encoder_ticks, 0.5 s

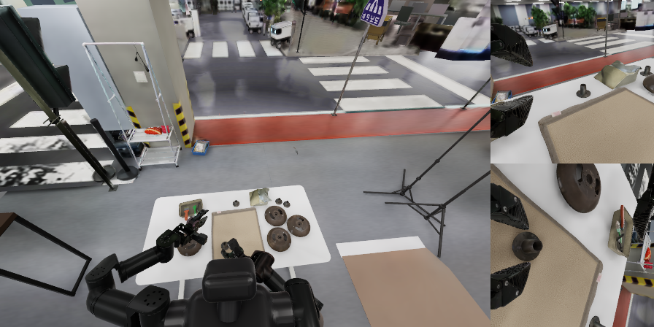R joints -2 -22 40 -125 -29 55 -22, 378 45 59, 62 45 -64, 58 -81 0, 50. L joints -57 69 -85 -119 -21 23 -6, 545 168 181, 77 -45 -45, -39 23 -89, 45. Camera -67 -39 1278, 69 -4 -73, -5 -100 0
2027,1800,2508,627,1714,2672,1798,50,1399,2833,1078,699,1813,2304,1977,45

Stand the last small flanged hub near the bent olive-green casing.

1984,1835,2534,731,1739,2625,1823,9,1399,2833,1078,699,1813,2304,1977,46
